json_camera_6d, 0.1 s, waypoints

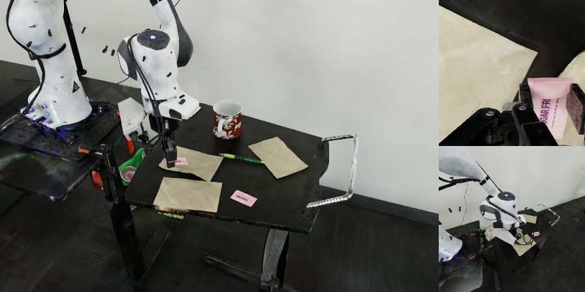R -135 36 984, 1 77 64, -29 -60 74, 33. Camera 705, 0 -78 -63
{"arm": {"position": [-0.135, 0.036, 0.984], "rotation": [-0.956, 0.194, -0.220, -0.293, -0.605, 0.741], "gripper": 0.033}}

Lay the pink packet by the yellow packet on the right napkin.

{"arm": {"position": [-0.140, 0.100, 0.945], "rotation": [-0.993, 0.077, -0.087, -0.116, -0.623, 0.774], "gripper": 0.000}}
